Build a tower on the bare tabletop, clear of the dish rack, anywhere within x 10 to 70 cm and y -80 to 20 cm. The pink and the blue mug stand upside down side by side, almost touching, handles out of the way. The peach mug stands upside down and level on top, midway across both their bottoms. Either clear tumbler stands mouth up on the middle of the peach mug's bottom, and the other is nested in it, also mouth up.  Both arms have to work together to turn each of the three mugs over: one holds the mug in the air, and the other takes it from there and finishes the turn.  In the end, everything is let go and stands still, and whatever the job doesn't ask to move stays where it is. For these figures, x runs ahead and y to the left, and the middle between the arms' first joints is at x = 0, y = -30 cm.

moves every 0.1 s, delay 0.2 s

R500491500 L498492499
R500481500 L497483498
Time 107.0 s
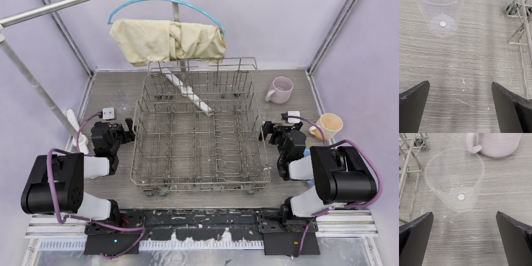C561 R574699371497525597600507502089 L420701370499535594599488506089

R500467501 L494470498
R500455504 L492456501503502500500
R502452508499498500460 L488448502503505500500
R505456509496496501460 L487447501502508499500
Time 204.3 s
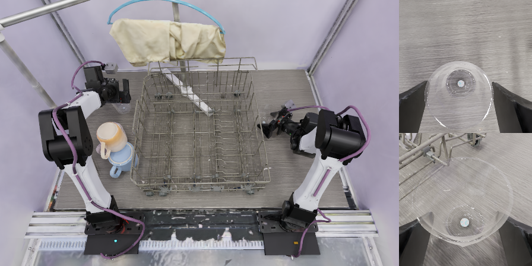C561 R569708385433518572573501568088 L408698409507566575600498492088

R499496504
R501495504
R501495504
R501495503
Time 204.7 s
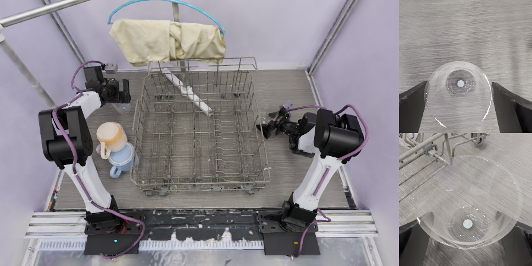C561 R568709385432518571572501569088 L408698409507566575600498492088

R500497502
R500498501
R500498501
hold
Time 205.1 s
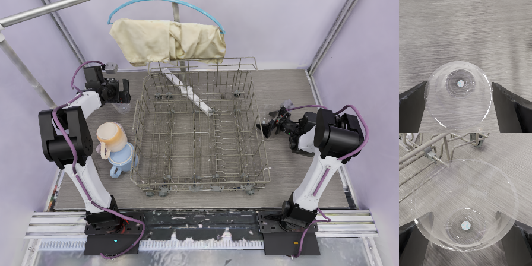C561 R568708386432517571572500569088 L408698409507566575600498492088

hold
hold
hold
hold
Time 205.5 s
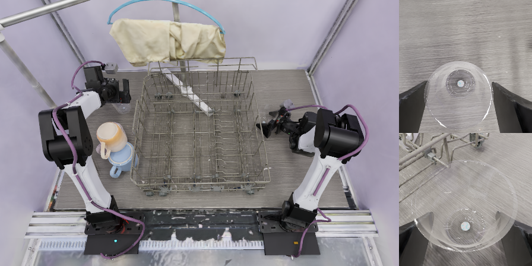C561 R568708386432517571572500569088 L408698409507566575600498492088

R500500500500500500460 L500500500500500500460
R500500500500500500460 L500500500500500500460
R500500500500500500460 L500500499500500500460
R500500500500500500460 L500500500500500500460
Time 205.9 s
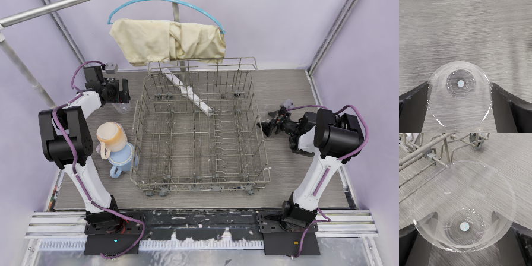C561 R568708386432517571572499569076 L408698409507566575600498492082

R500500500500500500460 L500500500500500500460
R500500500500500500460
R500491500502500500490 L500492498501500500490
R501482500504500499490 L500483496503500501490
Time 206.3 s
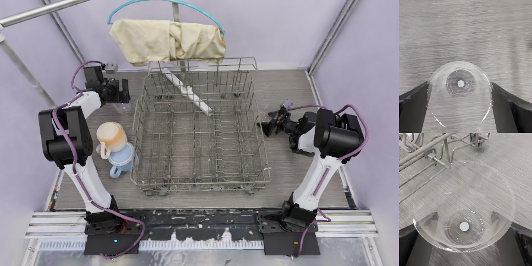C561 R568708386432517571572499569076 L408698409507566574600498492082

R501469499506499500490 L500470491504500501490
R502456497507498500490 L501458486506500501490
R503447492504496504490 L501449480505501501490
R506448486500495508490 L503446477505501502490
R507452482496494510490 L504452472502502501490
R509456480494494510490 L504461468
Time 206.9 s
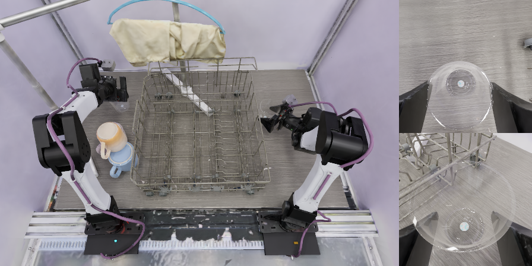C561 R567696386429512570570494571076 L409688405507564577600499492082

R505455480494493509490 L504467465498503501490
R502453479495492507490 L504470464498503502490
R498454477496491506490 L503469464499504502490
R496456475497491505490 L502468464500503503490
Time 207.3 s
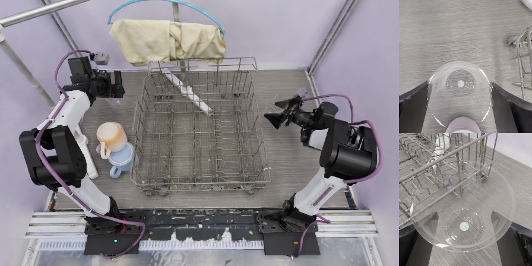C561 R569681381424507565565500576076 L411672397508561579600499490082

R491460473497491504490 L502467464500503503490
R487462473497491503490 L501468464501503503490
R481465473497490503490 L501470464501503503490
R477467473498490502490 L500471464501502502490
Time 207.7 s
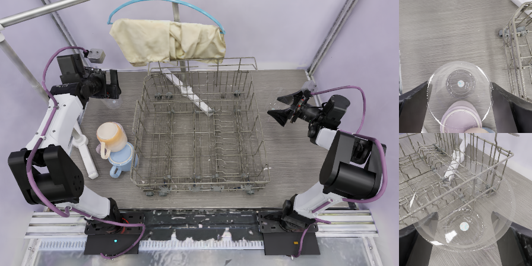C561 R567668375418504557557500582076 L412661387509559580599501487082

R472474473498489501490 L501473462500502502490
R466477473497488501490 L501475461500502502490
R463481474498488500490 L502480458
R463484475498489500490 L503483456498502501490
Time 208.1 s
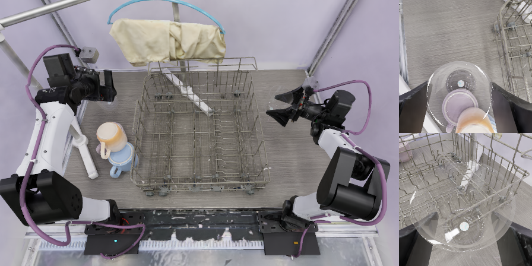C561 R560659369413503550550499587076 L413652378510558581599503486082

R462488475498489500490 L503490454495501500490
R462490476498490499490 L504499452492501499490
R462493477498490499490 L504509452488500497490
R462495478498490498490 L505514452486500496490
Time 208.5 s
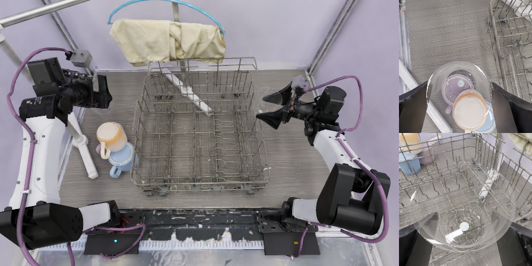C561 R546653360407503535535499594076 L415644364511557581599503485082

R463496480498491498490 L503515466489500497490
R464496481498492497490 L502513480492500498490
R464496481498493497490 L500511491495500499490
R464496482499493497490 L499510497496500499490
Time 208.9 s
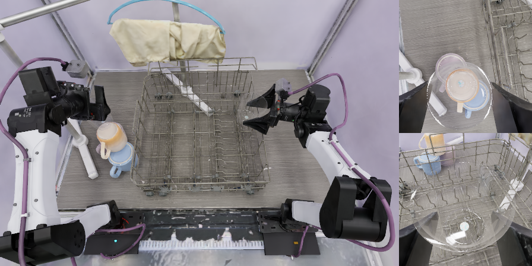C561 R535652353403505523523499597076 L416644353512563577599499486082

R464497482499493496490 L498508499497500499490
R464498484499493496490 L498507499
R465497484500493496490 L498506500
R465498485500493496490 L499505500
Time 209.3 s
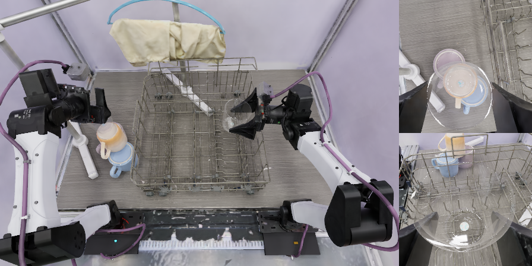C561 R522651346401507510510500600076 L417645352512564576599498486082

R464500485499493495490 L500503501
R464501487499493495490 L500502501
R476503494499497495490 L500502501
R479504495499498495490 L500502501
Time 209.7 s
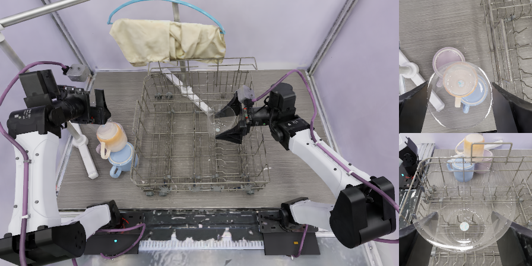C561 R509649339400509497497499600076 L416646351512565575599498486082

R482503496499498496490 L499501501
R479502494500497496490
R484502497500498497490
R488502499500499497490
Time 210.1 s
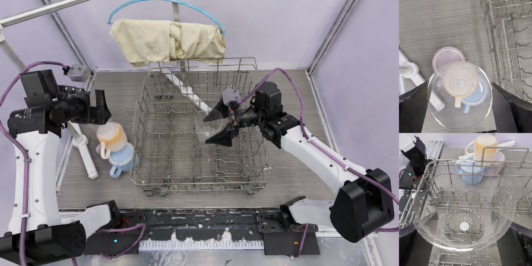C561 R500649335401513489489499599076 L416647352512566574599498486082

R490501500
R490501499500500497490
R490501499500499497490
R491501500
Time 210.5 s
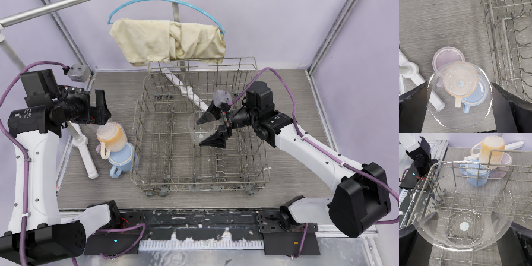C561 R497650333402514486486500599076 L416647352512566574599498486082

R492501501500500498490
R492502499500500498490
R493501500
R495500502
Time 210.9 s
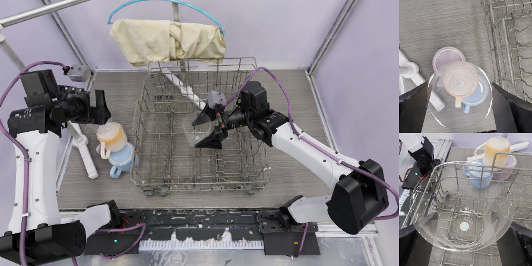C561 R493650331403515483483500598076 L416647352512566574599498486082

R498500503
R499500504
R500500504
R500500503
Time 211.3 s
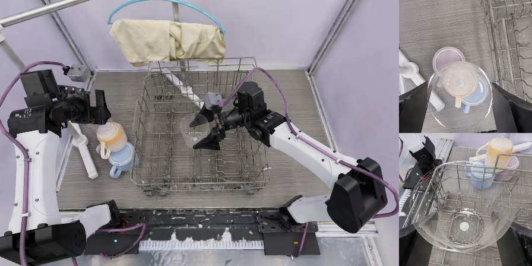C561 R492650331403516482482500598076 L416647352512566574599498486082

R500500503
R500500503
R500500502
hold
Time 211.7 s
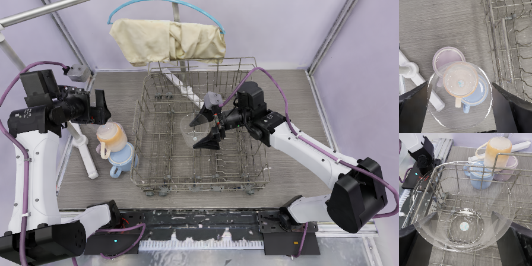C561 R492650331403516483483500599076 L416647352512566574599498486082

hold
hold
hold
hold
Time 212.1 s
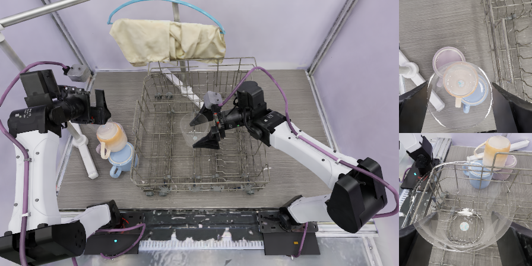C561 R492650332403517484484500599076 L416647352512566574599498486082

L500504501
L500509502
L500510502
L500512502
L500510503
L499507503
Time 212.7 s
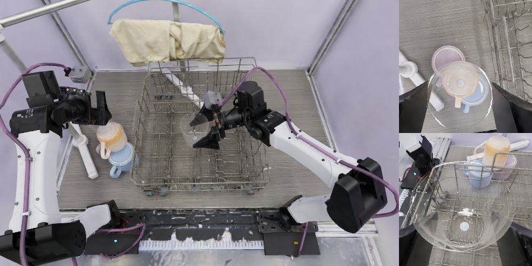C561 R492650332403517484484500599076 L416649352513567573599497486082

L500507503
L500506502
L500506502
L500506501
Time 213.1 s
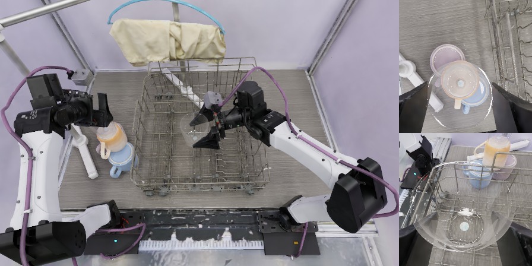C561 R492650332403517484484500599076 L416652352513568573599497486082

L500504502
L500502502
L500502501
L500502501
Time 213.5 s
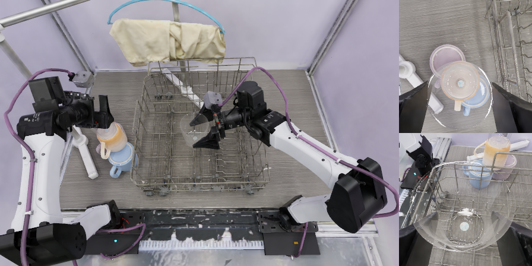C561 R492650332403517484484500599076 L416654352513567573599497486082

hold
hold
hold
L500502500
